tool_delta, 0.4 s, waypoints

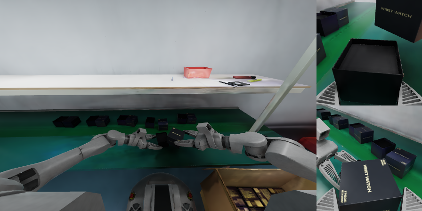R 148 472 402, -64 53 56, 64 -3 76, 106. L -1 595 460, 82 49 30, 34 1 -94, 97. Base. Camera 636, 0 50 87, 100 0 0

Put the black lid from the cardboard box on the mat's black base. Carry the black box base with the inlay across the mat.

R558401595484502507493 L450483410529501484493
